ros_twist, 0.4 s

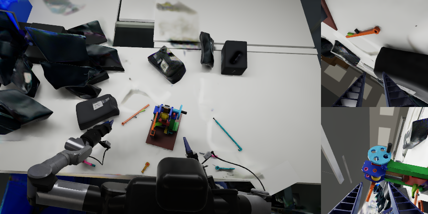R 307 -94 237, 93 30 23, 26 -5 -97, 50. L 422 349 121, 68 -34 -65, -5 86 -50, 35. Camera 55 48 1298, 38 0 -93, 4 -100 2

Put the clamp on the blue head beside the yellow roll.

right_twist: {linear: {x: 0.000, y: 0.000, z: 0.000}, angular: {x: 0.00, y: 0.00, z: 0.00}}
right_gripper: {position: 0.051}
left_twist: {linear: {x: -0.096, y: 0.181, z: -0.078}, angular: {x: 0.01, y: 0.77, z: 0.62}}
left_gripper: {position: 0.036}
